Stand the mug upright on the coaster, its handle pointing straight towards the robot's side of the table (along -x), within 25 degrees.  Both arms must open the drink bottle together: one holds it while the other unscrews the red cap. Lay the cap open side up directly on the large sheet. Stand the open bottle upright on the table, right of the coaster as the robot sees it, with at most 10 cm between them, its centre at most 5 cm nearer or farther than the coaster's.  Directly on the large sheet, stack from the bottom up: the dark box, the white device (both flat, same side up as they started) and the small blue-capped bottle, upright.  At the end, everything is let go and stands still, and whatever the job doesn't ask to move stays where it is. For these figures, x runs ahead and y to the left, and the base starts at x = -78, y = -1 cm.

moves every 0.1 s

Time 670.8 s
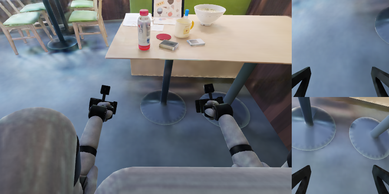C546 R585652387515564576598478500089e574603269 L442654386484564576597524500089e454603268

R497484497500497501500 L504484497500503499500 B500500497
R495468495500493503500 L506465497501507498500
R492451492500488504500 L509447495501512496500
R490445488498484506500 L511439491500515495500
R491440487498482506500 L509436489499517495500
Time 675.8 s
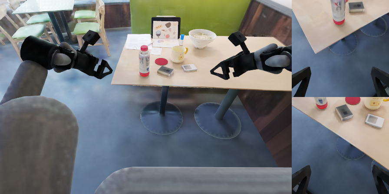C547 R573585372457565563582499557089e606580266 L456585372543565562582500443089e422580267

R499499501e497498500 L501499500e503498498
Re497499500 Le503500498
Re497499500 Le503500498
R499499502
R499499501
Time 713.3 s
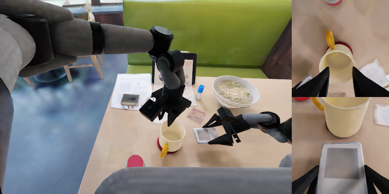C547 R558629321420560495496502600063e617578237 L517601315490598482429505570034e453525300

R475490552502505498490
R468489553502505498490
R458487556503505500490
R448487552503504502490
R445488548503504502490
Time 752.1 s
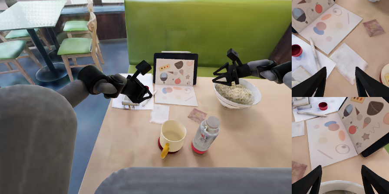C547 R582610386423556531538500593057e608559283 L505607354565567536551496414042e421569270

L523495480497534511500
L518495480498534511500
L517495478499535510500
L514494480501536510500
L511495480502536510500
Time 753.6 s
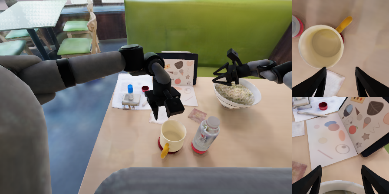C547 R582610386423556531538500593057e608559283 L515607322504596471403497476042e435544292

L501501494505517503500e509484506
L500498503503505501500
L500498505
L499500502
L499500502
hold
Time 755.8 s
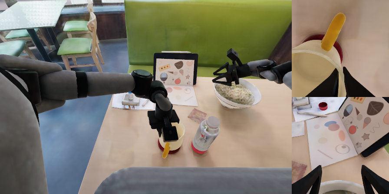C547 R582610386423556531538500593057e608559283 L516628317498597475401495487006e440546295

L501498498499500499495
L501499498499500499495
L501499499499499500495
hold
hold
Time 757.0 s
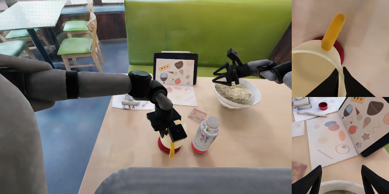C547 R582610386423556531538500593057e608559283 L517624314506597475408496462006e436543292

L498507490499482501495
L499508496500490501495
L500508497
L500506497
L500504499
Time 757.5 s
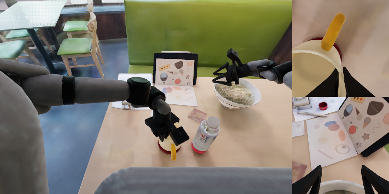C547 R582610386423556531538500593057e608559283 L517626312508597476413495451006e435543290

L499502500500500500529
L500502500500500500529
L500502499500500500522
L500501498
hold
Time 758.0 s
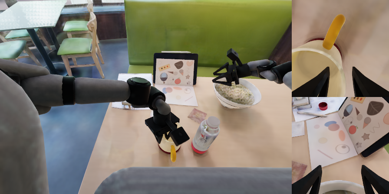C547 R582610386423556531538500593057e608559283 L517626312508597476413495451033e435543290

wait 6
L499488503
L498476506
L498463507
L498456507
L504456486
L509457467
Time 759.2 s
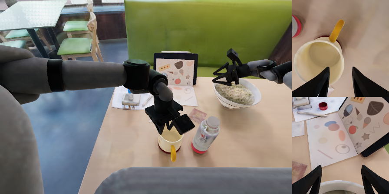C547 R582610386423556531538500593057e608559283 L518609310509597477413496450033e432535288

L511463459
L508469465
L502483482
L499493494e502487498
L497499500e502490499
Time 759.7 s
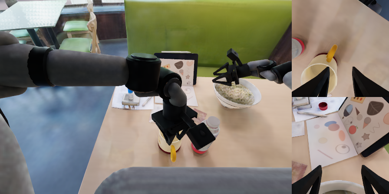C547 R582610386423556531538500593057e608559283 L521600298508597476413495451033e432528286

L499497502
L500497501
L500498501
L500498501
L500498501
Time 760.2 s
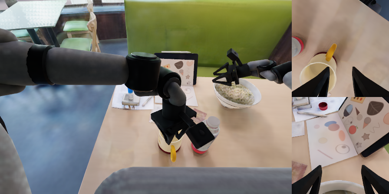C547 R582610386423556531538500593057e608559283 L521600298508597476413495451033e432527286

hold
hold
hold
hold
hold
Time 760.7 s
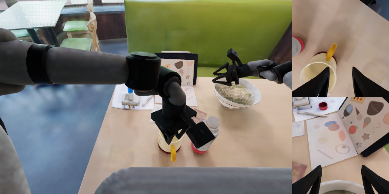C547 R582610386423556531538500593057e608559283 L521600298508597476413495451033e432526286

hold
hold
hold
hold
hold
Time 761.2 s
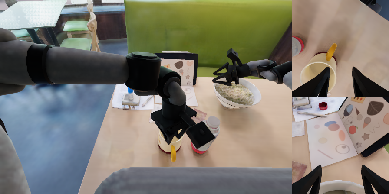C547 R582610386423556531538500593057e608559283 L521600298508597476413495451033e432526286

hold
hold
hold
hold
hold
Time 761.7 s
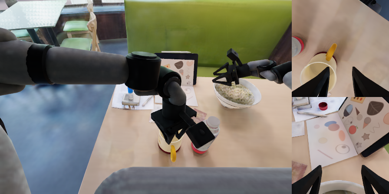C547 R582610386423556531538500593057e608559283 L521599298508597476413495451033e432526286

done
